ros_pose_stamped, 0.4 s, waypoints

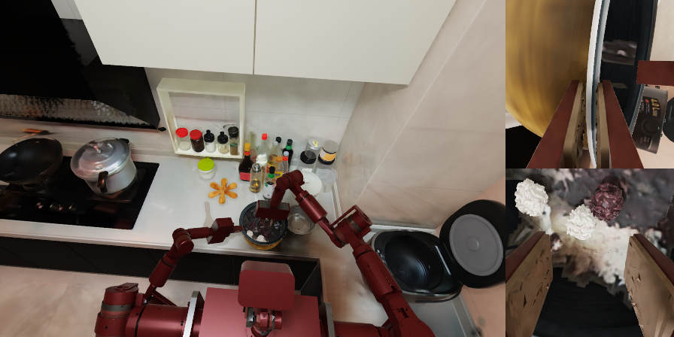R 477 -26 146, -11 14 -98, 6 -99 -15, 33. L 441 100 136, 38 -82 -42, 18 -38 91, 4. Camera -95 33 1224, 64 2 -77, 7 -100 3
right_pose: {position: {x: 0.4768, y: -0.0264, z: 0.1456}, orientation: {x: -0.995, y: -0.034, z: 0.054, w: 0.072}}
right_gripper: {position: 0.0328}
left_pose: {position: {x: 0.4414, y: 0.1005, z: 0.1360}, orientation: {x: 0.822, y: 0.184, z: 0.116, w: 0.526}}
left_gripper: {position: 0.0045}

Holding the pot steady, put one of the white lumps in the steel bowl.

right_pose: {position: {x: 0.4549, y: -0.0104, z: 0.0991}, orientation: {x: -0.995, y: -0.020, z: 0.072, w: 0.063}}
right_gripper: {position: 0.0417}
left_gripper: {position: 0.0000}
